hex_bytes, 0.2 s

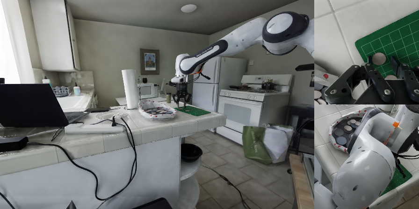R 166 215 906, 0 100 0, 100 0 8, 42. Camera 237, 0 21 98, 100 2 0

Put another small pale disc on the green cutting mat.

7F47BB6EA80580680A87A
